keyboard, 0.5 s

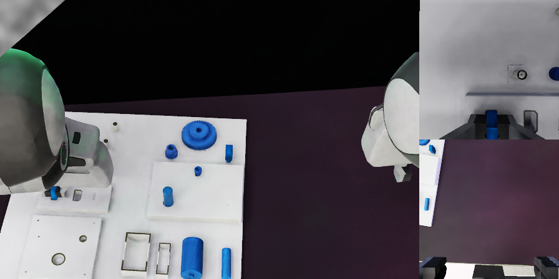R 272 665 478, 1 100 -4, 99 0 12, 78. L -252 940 632, 0 100 0, 100 0 -5, 8. Camera 968, 0 79 62, 100 0 0

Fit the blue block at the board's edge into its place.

L> d1 r15 z15
